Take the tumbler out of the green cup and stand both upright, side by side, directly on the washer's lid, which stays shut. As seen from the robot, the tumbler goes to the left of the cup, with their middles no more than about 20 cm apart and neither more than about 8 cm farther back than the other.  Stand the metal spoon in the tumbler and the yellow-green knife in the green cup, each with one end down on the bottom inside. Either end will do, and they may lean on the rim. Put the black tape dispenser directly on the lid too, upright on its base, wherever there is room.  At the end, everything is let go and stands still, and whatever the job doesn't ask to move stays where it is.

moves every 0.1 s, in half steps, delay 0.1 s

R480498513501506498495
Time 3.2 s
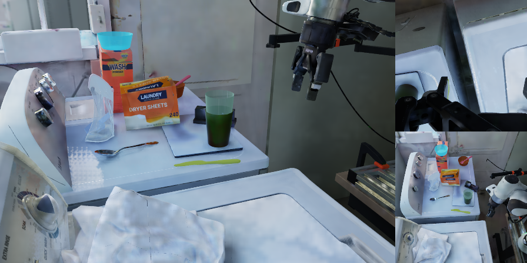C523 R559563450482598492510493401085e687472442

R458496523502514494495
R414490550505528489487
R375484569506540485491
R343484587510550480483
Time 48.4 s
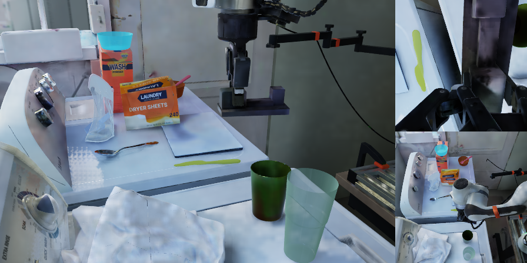C523 R520556422502600500506500400036e636466431

R530492329501486504490
R530492329501486504490
R525492330499488504490
R521492329499488504490
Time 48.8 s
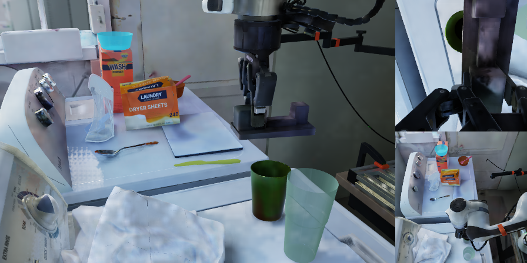C523 R526556392502600501515500401036e637466427

R516502327499488504490
R510512324499488504490
R505534326499488502490
R504552330499486502490
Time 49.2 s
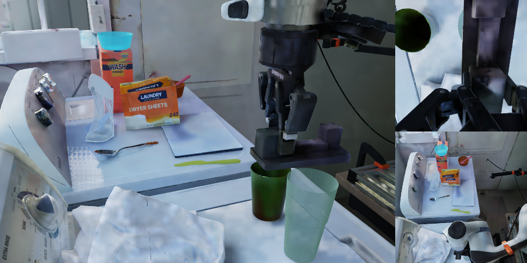C523 R531558366501600501522500402036e634467422

R499584348499486502490
R497608362498484501490
R495624384498486501490
R494632400498488499490
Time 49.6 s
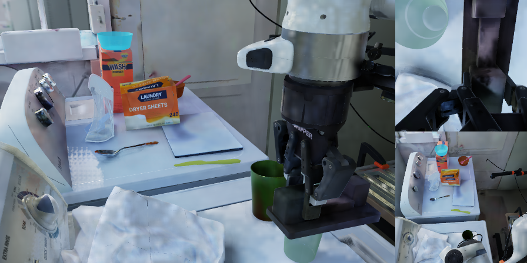C523 R534572345500600501530500405036e626471414

R492618422500490500490
R492604437498492501490
R490586455
R490574470
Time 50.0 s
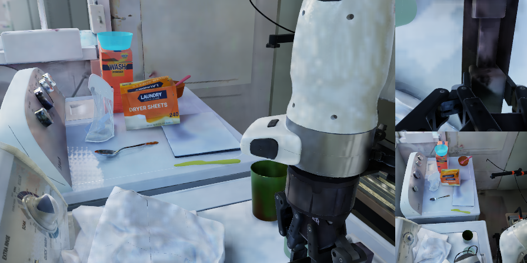C523 R534590337501600501534501406036e618476408

R491556481
R494544486
R495532488
R497524491
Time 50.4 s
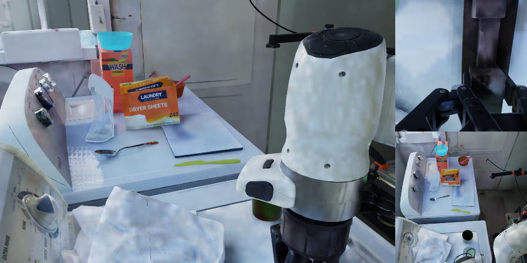C523 R533600335501600501535500406036e614480405

R498520491
R498518491
R500510494
R500510494
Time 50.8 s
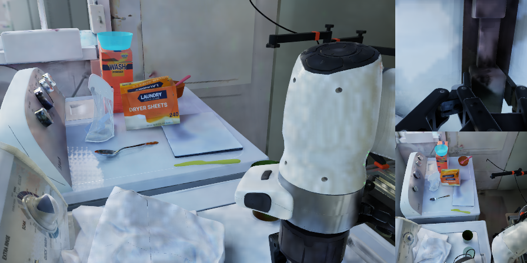C523 R533603335501600501535500406036e613481404

R500510494
R500510494
R500510494
R500510494
R500510494
R500510494
R500508494
R500506494
R500504494499502502525
R500500494499502502525
R500498494498502501525
R504498495498500499517
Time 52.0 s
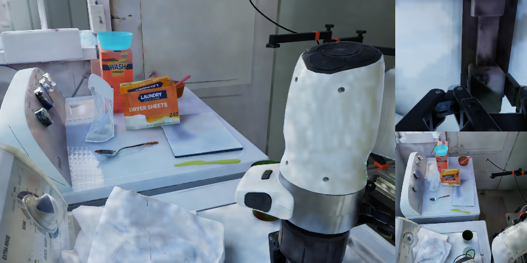C523 R532602334500600500535500406051e613481404

R505474497501500498509
R506450500
R502404513
R502364530
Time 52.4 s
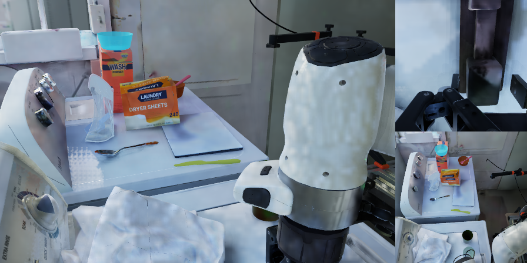C523 R531600334498600499535500406061e613480404

R484366581501496496500
R469386626499492496500
R458418663499490496500
R456444677498488493500
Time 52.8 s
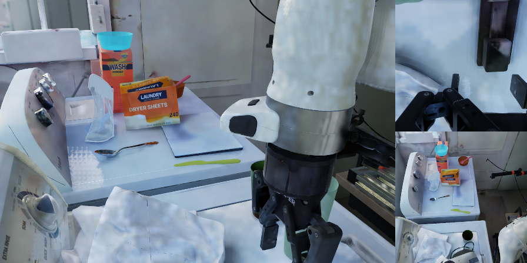C523 R524582343495600500535502406061e618475410

R460464678498488493500
R464472671498486493500
R468480666496486493500
R466486663495486494500
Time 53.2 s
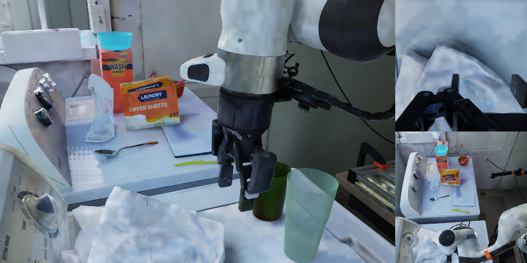C523 R512576371494600500539503408061e620472418

R463496660495486494500
R461502660495484496500
R456512656493484496500
R449522652492486498500
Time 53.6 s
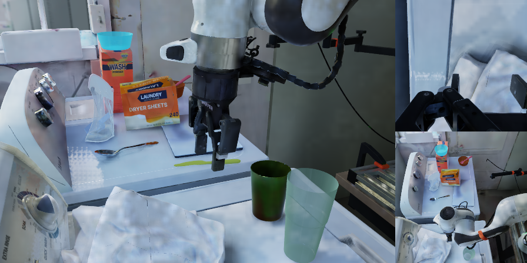C523 R503575401494600500544503410061e619472424

R439530649492486498500
R427536647492486500500
R421538646492486500495
R415538646491486502495
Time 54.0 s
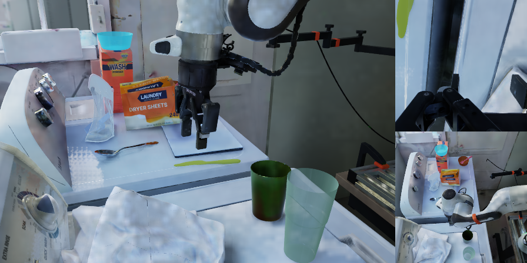C523 R496578423494600499547502412060e614474428

R413536647493484502500
R410536649493484502500
R410536649493484502500
R412536649491486502500
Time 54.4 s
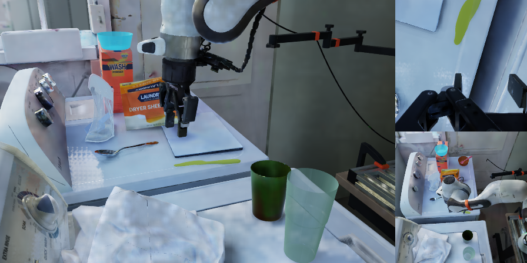C523 R485582449492600499552503415055e604481434

R415536646490486499500
R419534641490486499500
R425530620490486499500
R433528601490486499500
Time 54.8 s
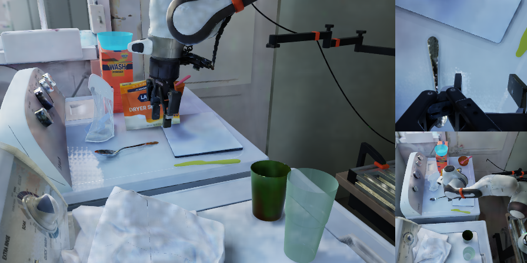C523 R474587476490599498555504417055e593492443

R447522568490488499500
R456516541490490499500
R471508514490492497500
R482502497490492497500
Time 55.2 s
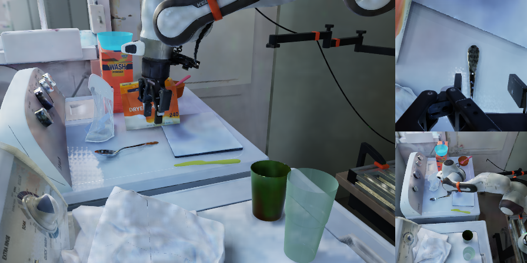C523 R468590487489599498557504418055e587501449

R491500489488492497500
R497500489488494497500
R500500487488494497500
R501502488490494499500
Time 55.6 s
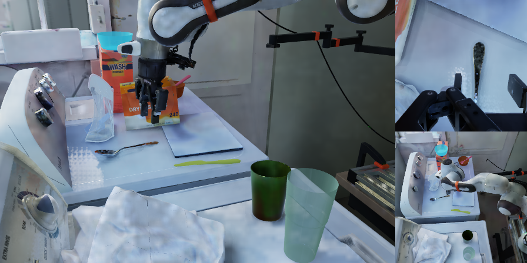C523 R466590487490599497558504419055e585504450

R500502492492496500500
R501502496494498500500
hold
hold
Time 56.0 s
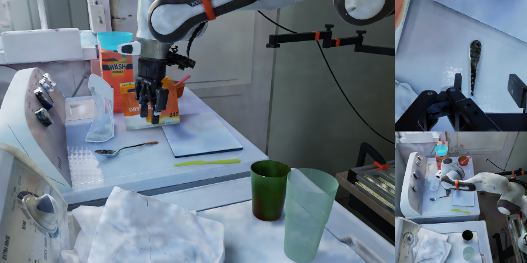C523 R466590486491599493560500420055e585505451

hold
hold
hold
R499524504501502498490
R496546507501504498490
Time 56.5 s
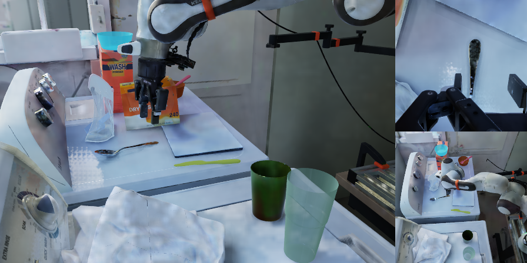C523 R466591486491599492560500420053e584506451

R493574510500506500488
R490594514502508501495
R485586514503508503500
R484570512503506505500
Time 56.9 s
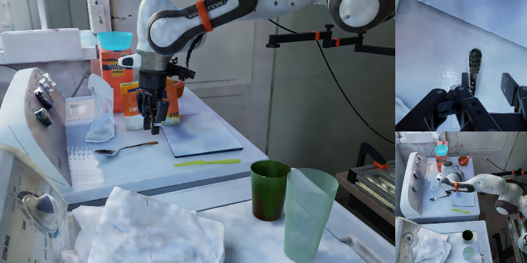C523 R467600486493599492559497419040e583509452

R485546508503506505500
R485528508502504507500
R486518506502504507500
R486516506502504507500
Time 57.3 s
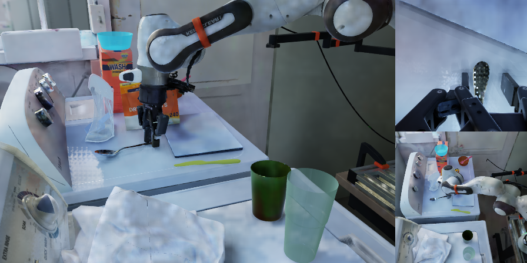C523 R467609487493599492558497419040e581513452

R488514507503504505500
R488514505503504505500
R488514505503504505500
R488514505503504505500
R488514505503504505500
R488514505503504505500
R493514504503504505500
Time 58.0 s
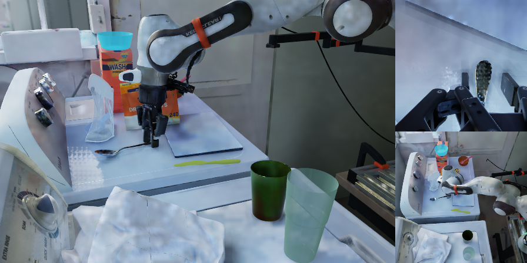C523 R466609487492599492558498419040e581513452

R495514503
R501514502
R504514501
R504514499
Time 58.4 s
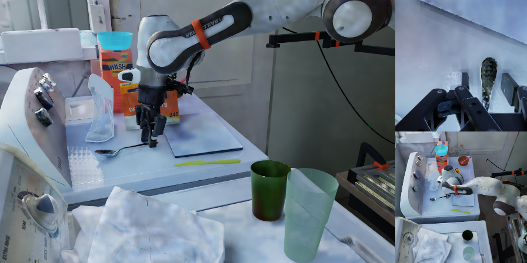C523 R465609487490599493557500418040e581514452

R506512500501500498486
R506510500501500498486
R500500500500500500500
R500500500500500500509
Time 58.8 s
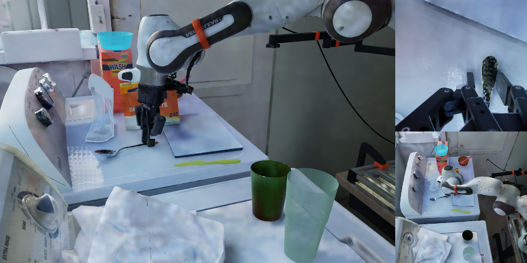C523 R464609487490599493557500418027e581514452

R500500500500500500512
R500500500500500500509
hold
hold
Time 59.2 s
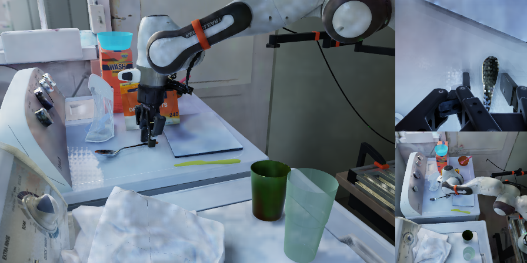C523 R464609488489599493557500418038e581514453

hold
R502498499500500500491
R503498497500500500491
R503500497500500500485
R505500497501500498491
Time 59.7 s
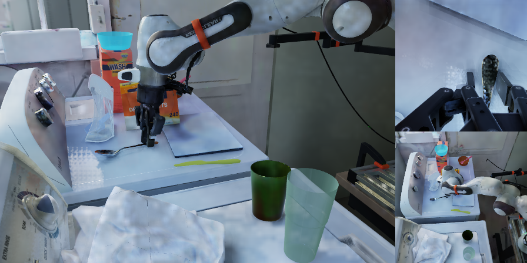C523 R464609487489599493557500418027e581514452

R507502498501500498485
R507502498501500498491
R509502498501500498483
R509502498501500498484
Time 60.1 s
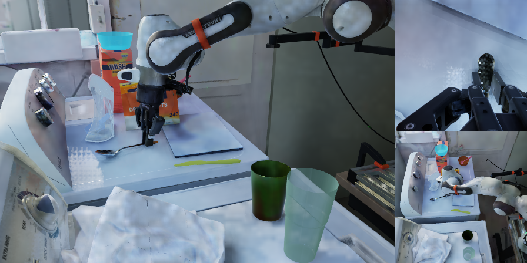C523 R464608487489599492557500418017e581514452

R509502498501500498484
R509502498501500498484
R509502498
R509502498
R512480501
R515458505
R519432508
R524404511
R526402512501500496490
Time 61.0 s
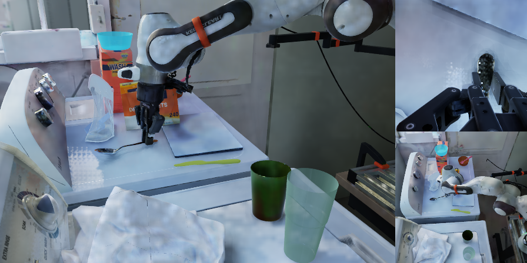C523 R464606487489599493557500418017e581513452

R528410510
R525436507
R522460504
R519476506502500494490
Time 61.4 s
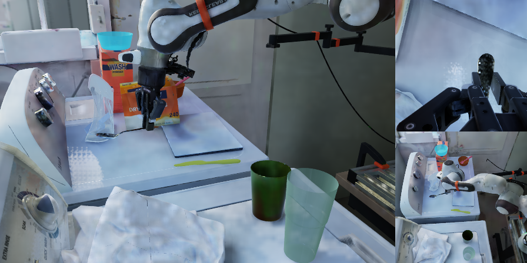C523 R465596488488599492557500418017e583508452

R517480505502500494490
R515480506
R513478506
R511478505
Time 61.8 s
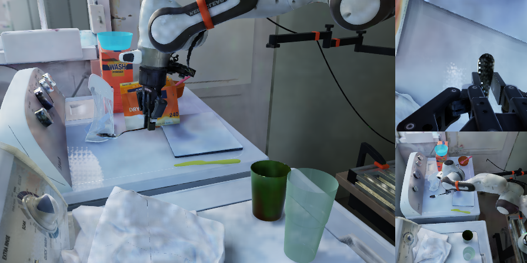C523 R466596488490599492557499418017e584508452

R507480504
R503488503
R502496501
hold
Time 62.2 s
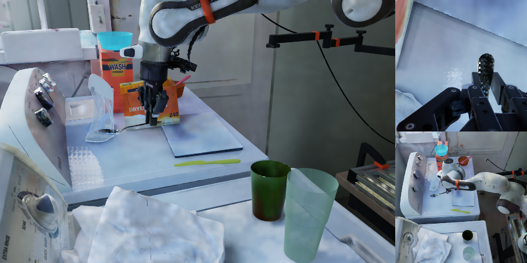C523 R467593489491599493557499418017e584506452

R498506499
R498506499
R498506499
R498504499
R498504499
R496502501
R496502501
R496502501
R496502501
R496502501
R496502501
R496502501
R496500501
R496500501
R496500501
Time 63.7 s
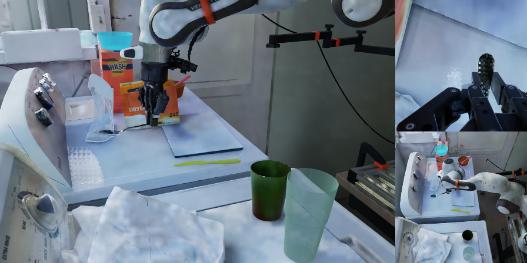C523 R468594489491599493557499418017e584506452

R496500501
R508482488499506496490
R522466475497512489490
R551432448491522474490
R579400430489530461490
R598372414484538454490
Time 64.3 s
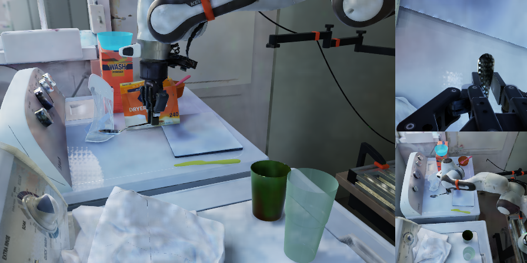C523 R470590484497599490551493414017e585506451

R606358408486542450490
R611356408484544449490
R609360407484544449490
R606366404481544451490
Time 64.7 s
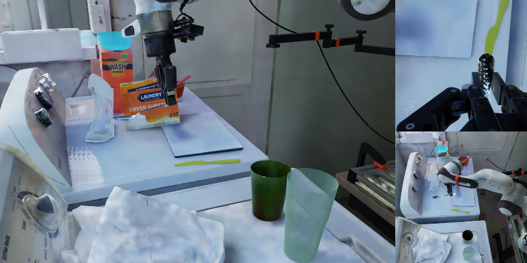C523 R485571471519596482528477407017e586503449

R602368401479546450490
R600368400481544453490
R600366400480542454490
R597366397480540454490
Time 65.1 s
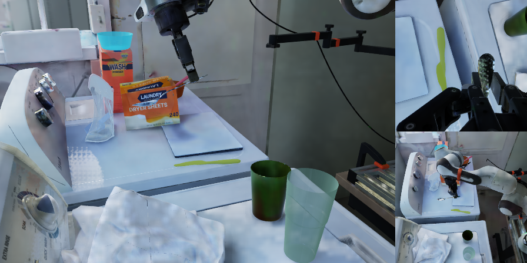C523 R500552456537587468499466406017e586502449

R599364392480540454490
R588376384479542452490
R580388378477544450490
R561420378476546447490
